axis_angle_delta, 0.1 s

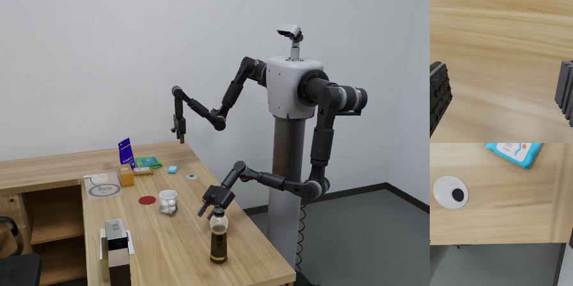R 478 -441 213, -2 1 -100, -3 -100 -1, 80. L 569 283 110, 74 37 -56, 34 -93 -16, 59. Camera 1035 1673 983, -32 -88 -34, -94 35 0

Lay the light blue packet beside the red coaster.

left position: -2.7 5.6 -0.1; rotation: 0.21 -0.77 0.60 11.7; gripper: 5.8
